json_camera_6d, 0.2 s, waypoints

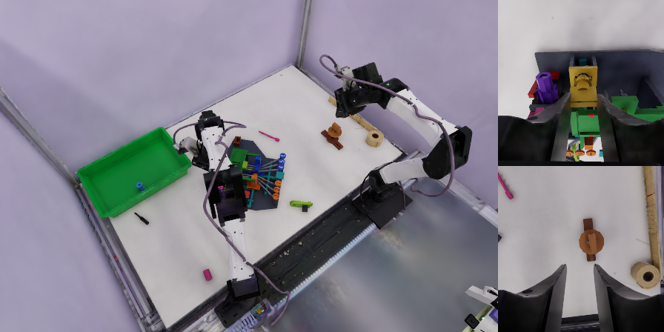R 341 -201 1149, -31 -6 95, 87 -41 26, 32. L -120 15 1131, -23 50 84, 21 -81 54, 32. Camera 1055, 0 -55 -83
{"right": {"position": [0.341, -0.201, 1.149], "rotation": [-0.375, -0.910, -0.178, 0.875, -0.410, 0.258], "gripper": 0.032}, "left": {"position": [-0.120, 0.015, 1.131], "rotation": [-0.950, -0.299, -0.084, 0.208, -0.814, 0.543], "gripper": 0.032}}

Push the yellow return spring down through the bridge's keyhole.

{"right": {"position": [0.341, -0.201, 1.149], "rotation": [-0.378, -0.909, -0.175, 0.872, -0.413, 0.265], "gripper": 0.031}, "left": {"position": [-0.120, 0.015, 1.130], "rotation": [-0.950, -0.300, -0.085, 0.213, -0.822, 0.529], "gripper": 0.000}}
